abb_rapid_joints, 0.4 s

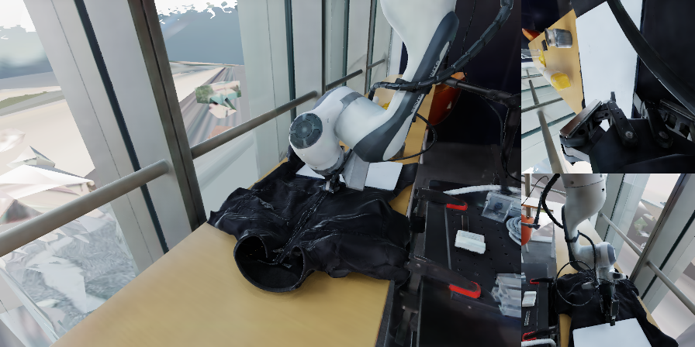R joints 2 40 1 -112 -70 126 58, 574 -125 37, 4 -76 -65, -1 65 -76, 36. Camera 347 563 407, 55 -72 -44, -82 -56 -10
MoveAbsJ [2.4,39.7,0.8,-112.3,-70.0,125.8,58.0], vmax, fine, tool0;
g_MoveTo 36.5;

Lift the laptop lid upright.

MoveAbsJ [1.9,35.3,0.8,-114.9,-69.1,124.5,54.9], vmax, fine, tool0;
g_MoveTo 36.7;
